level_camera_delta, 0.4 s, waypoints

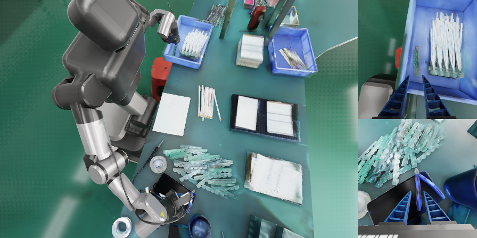R 17 969 -52, 44 87 23, 47 0 -88, 32. L -45 903 948, 9 88 47, 99 -1 -17, 32. Camera 1038, 0 93 38, 100 0 0

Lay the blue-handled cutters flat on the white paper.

R502510501500500500495 L500500500500500500501
